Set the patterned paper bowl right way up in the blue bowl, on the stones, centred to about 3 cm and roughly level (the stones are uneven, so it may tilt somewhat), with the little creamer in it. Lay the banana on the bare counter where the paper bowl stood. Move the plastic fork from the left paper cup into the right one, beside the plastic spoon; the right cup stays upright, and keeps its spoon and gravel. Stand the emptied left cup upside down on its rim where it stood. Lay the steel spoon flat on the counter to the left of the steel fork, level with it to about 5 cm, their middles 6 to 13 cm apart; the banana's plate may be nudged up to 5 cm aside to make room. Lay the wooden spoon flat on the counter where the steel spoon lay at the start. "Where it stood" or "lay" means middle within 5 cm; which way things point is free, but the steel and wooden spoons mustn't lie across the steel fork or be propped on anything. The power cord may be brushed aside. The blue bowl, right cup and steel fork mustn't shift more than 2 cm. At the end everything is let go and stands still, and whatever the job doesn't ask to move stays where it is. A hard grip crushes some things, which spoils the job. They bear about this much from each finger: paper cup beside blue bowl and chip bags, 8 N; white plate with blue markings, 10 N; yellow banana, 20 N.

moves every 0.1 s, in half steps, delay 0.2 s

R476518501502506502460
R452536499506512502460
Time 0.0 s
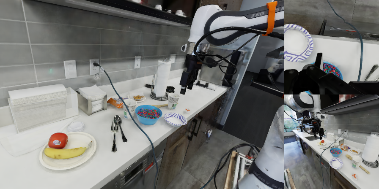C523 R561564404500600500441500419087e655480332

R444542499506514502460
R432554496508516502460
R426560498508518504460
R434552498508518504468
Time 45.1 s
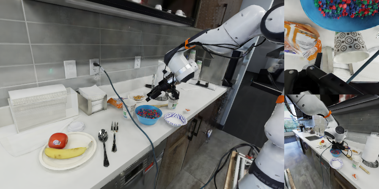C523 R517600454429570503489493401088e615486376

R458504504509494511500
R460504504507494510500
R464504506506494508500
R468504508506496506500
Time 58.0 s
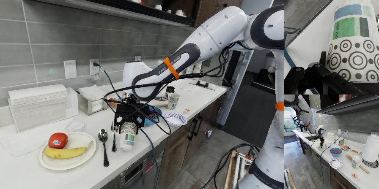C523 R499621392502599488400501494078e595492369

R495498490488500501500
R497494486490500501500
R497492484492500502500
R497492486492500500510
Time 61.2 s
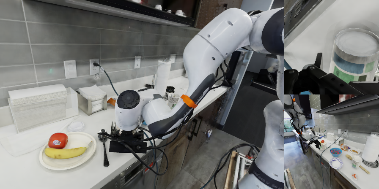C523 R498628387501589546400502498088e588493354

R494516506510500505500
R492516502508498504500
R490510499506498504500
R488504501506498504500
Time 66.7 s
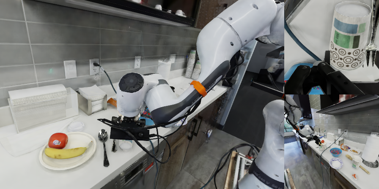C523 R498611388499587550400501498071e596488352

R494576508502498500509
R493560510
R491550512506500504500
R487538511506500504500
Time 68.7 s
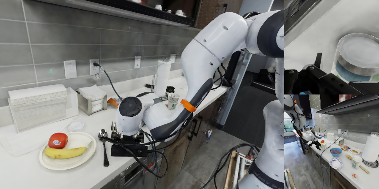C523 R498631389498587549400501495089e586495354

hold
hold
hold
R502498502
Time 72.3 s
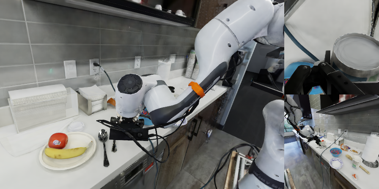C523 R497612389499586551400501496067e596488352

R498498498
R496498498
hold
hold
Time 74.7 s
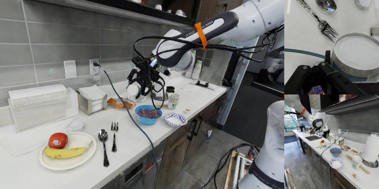C523 R497576420447585504430454555067e620479356

R446490577455514522500
R446488577453514522500
R446490577451512519500
R446490577451512519500
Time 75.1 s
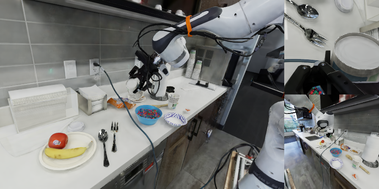C523 R494573431437577492443460572067e614482361

R446494579449510519500
R448498577449510519500
R455504556463504512500
R461512550463502510500
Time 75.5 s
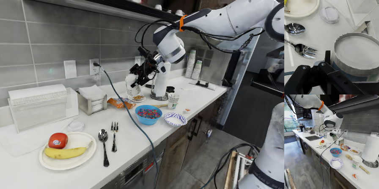C523 R490570443427565481453473584067e608485368

R464514540464502508500
R466514538464502508500
R470514528472502505500
R475516523474500503500
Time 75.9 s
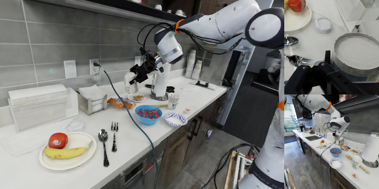C523 R488571451421556474458482589067e604490375

R475516515474500501500
R477516511474498501500
R479518511476498501500
R479518511476498501500
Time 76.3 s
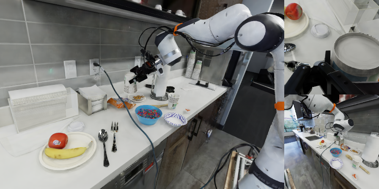C523 R488571455419551471460488591067e601493380

R481518511476498501500
R479518509476498501500
R480516505480498499500
R480514499484496497500
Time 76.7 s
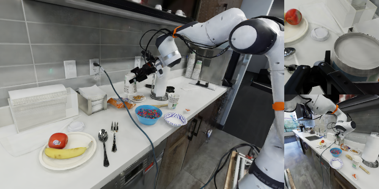C523 R488573458417547469462493592067e600496383

R478512493486496497500
R479510489488496497500
R479510487488496495500
R481510487488496495500
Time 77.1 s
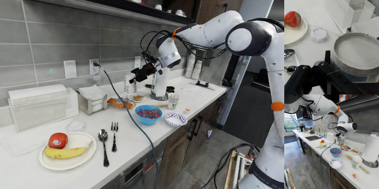C523 R488573459417546468462495592067e599498385

R485512489490496495500
R490512493494496496500
R496508498
hold
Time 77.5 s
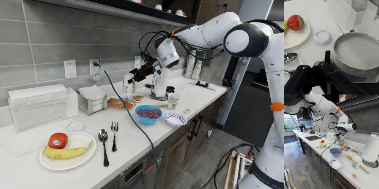C523 R485574458418545465461500592067e598499386

R504500500
R506498498
R506498498
R506500498
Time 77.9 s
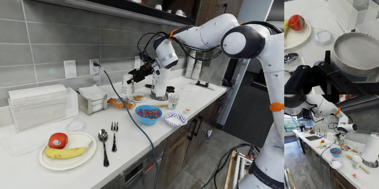C523 R485574458418546464460500592067e597500387

R506500498
R506498498
R504498498
R504498496
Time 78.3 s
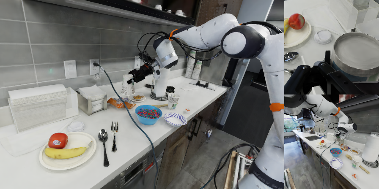C523 R485575458419546464460500592067e597500387

R502498496
R502498496
R498520496
R494544498
R490566497
R484582499
R478590501
R474590505504502504500
R471586510504504506500
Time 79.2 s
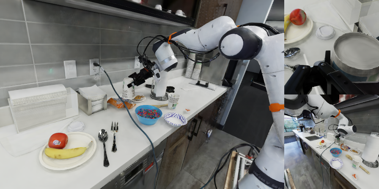C523 R486585456421547462458503591067e595503388

R471582514504504506500
R475576517506504508500
R479572519506506508500
R481570521506506508500
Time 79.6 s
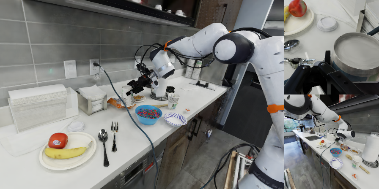C523 R485595455421547461458504591067e593507390

R483566519506506506500
R483552519506504506500
R483544517506504506500
R483538517506504506500
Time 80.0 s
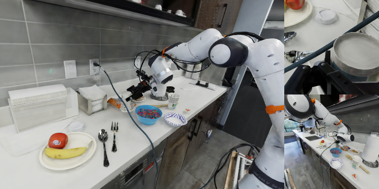C523 R485604455420547462458503591067e591510393

R483536515506506506500
R485534515506506506500
R485530515504506506500
R485528515504504506500
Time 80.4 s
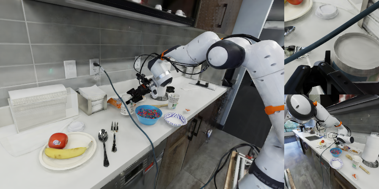C523 R485608455420547462458503591067e590512394

R485528515504504506500
R485528515506504506500
R485528515506506506500
R485522515506506506500
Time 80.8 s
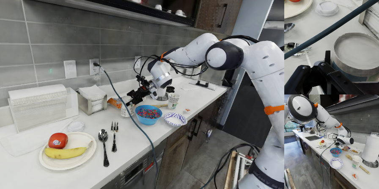C523 R486611455421547462458503591067e590513394

R483518515506506506500
R483512515506504506500
R483510515504504506500
R485510515504506506522
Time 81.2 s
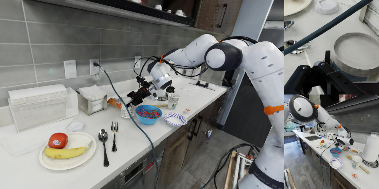C523 R486612455420547462458503591067e589514395

R485510515504506506522
R487512513504504504518
R491510510504502502510
R494506506
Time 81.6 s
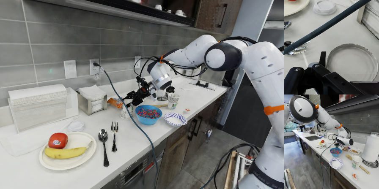C523 R484613456419546464460501592088e589515395

R496502504
hold
hold
hold
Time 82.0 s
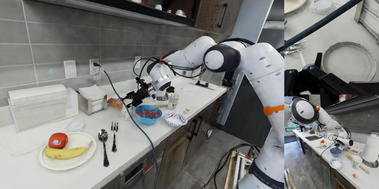C523 R483614457418546465460500592088e589516396

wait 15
R518488495
R535478490
R556450495
R574422500502498500500
R582418494518492495500
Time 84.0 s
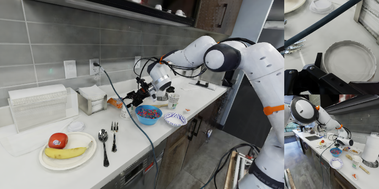C523 R486613457418546465461500592088e590513395

R583424482532486492500
R574444468543482486500
R562464461547480482500
R554480455549478481500
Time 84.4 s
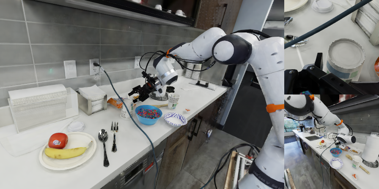C523 R497602459421554469457488589088e596504389

R550486457549478479500
R552490461549476479460
R554490465549474479460
R554488467549474479460
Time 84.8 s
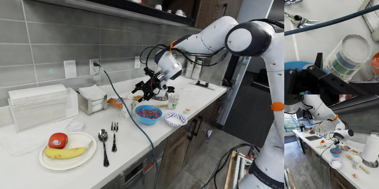C523 R503601454430568476446473580080e600495381

R554488469547472478460
R554488469545472478460
R554490471545470478469
R554492473543470476479
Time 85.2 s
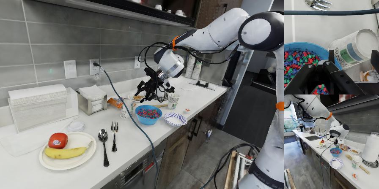C523 R509600451441579485434463565044e603490375

R554492473543468474488
R552494473541468474500
R550494473539466474500
R550494473537466474500
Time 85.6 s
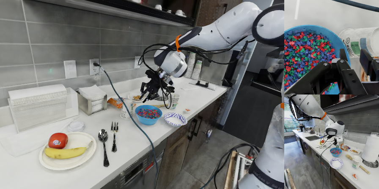C523 R515601448452588494422461548027e607486370

R549494475538468472500
R549494477536470472500
R547496476534470472500
R547496476532470472500
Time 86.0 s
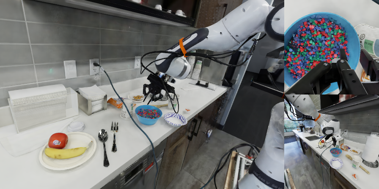C523 R521602445466594504410466526027e610484365

R545498478532470470500
R545498478532470470500
R543500480530470470500
R543500480528468469500
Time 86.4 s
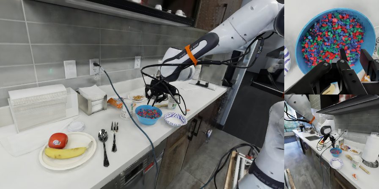C523 R528603442480597514402479505027e614482363

R541502482526468467500
R543502484526470465500
R545502484524470463500
R545502486522472461500
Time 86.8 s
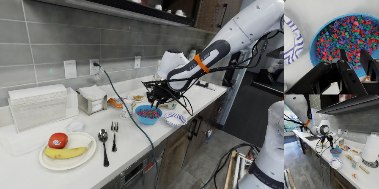C523 R533605438493596525401496486027e616481361

R545502486522472461500
R545502488520472459500
R543504488520472457500
R541504490518472457500
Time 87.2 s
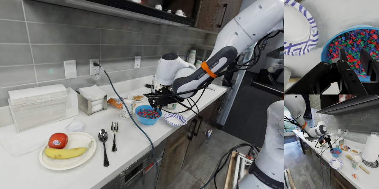C523 R540608435508593536407520469027e617480360

R538504492518472457500
R538506494518474455500
R536510496519472453500
R534512496517472451500
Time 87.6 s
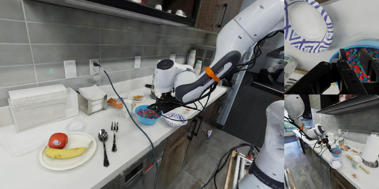C523 R546610432520588544417539459027e615481359

R532514498515472451500
R528512501513474453500
R524510505512476457500
R518506509510480460500
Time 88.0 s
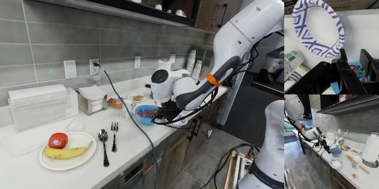C523 R551613429532579552434558452027e611482358

R509498513509486472500
R505494514507488476500
R503492516507488476500
R503492516507488474500
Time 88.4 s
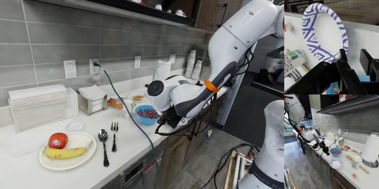C523 R555616427539573556447568449027e607483357

R501494514507488472500
R497494514507488476500
R493492516507490482500
R489488519507494488500
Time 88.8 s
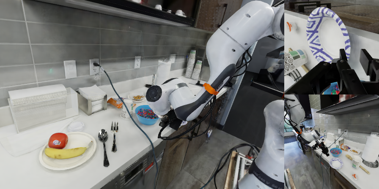C523 R558617426544568558457573447027e605484357

R487484521506496492500
R485482523506496494500
R485484521506496494500
R487484521506496494500
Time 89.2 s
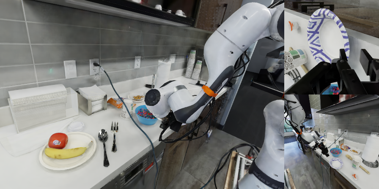C523 R558618426545567559459574447027e603485357

R489488517506498494500
R491492512
R494498506
hold
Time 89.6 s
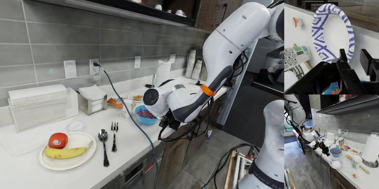C523 R557616428546564561462577448027e602485357

hold
hold
hold
hold
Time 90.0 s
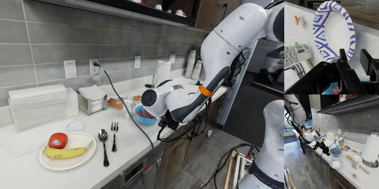C523 R556616429546563562462577449027e601486357

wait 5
R513522513
R522546529
R524550531
R532568542
R536576548
R528566540498502506500
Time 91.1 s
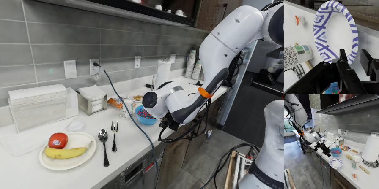C523 R559620432547562563464578449027e599487359

R524556531498502506500
R517544523498502506500
R507530514500500506500
R501522510500500508500
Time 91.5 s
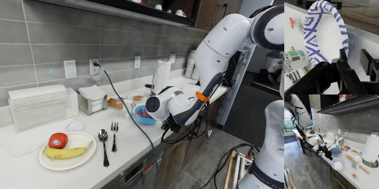C523 R563627438547562562465578448027e595490362

R500516506500502508486
R500514504500502508486
R500514504500502506489
R500514504500502506500
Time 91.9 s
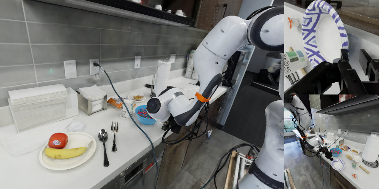C523 R563628438547562562464578449014e595490362

R502512502
R502510502
R502506500
hold
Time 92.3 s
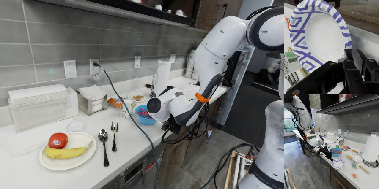C523 R563629439546564562462577449012e594491363

hold
hold
hold
R500498500508500492500
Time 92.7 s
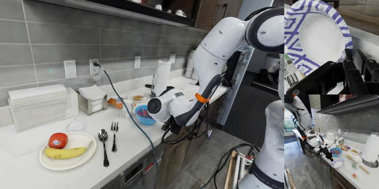C523 R563630439546564562462577449012e593491363

R500496500519500485500
R502494500527500479500
R496494500533500474500
R490494499527500479500
R488496501519500485500
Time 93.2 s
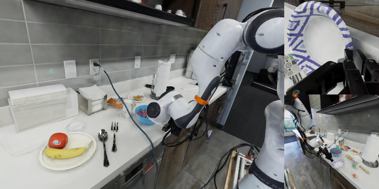C523 R565629439550554568468584457012e590494362

R488462503510500493500
R492424506508500494500
R494392504506500496500
R496372500
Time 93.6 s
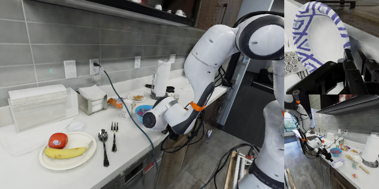C523 R564627439552548571471588462012e589494360

R498398494
R507430488
R513462485496500494500
R515480485496500492500
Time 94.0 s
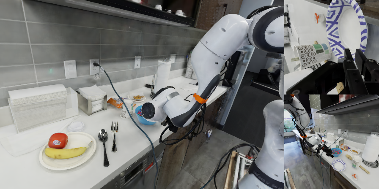C523 R562615441551547572469588464012e594490359

R513486485496500492500
R509484486498500492500
R507486488
R503488488
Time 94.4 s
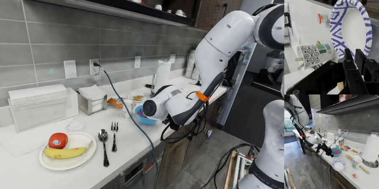C523 R563614440552546572472589463012e596489359

R503494490
R502498494
hold
hold
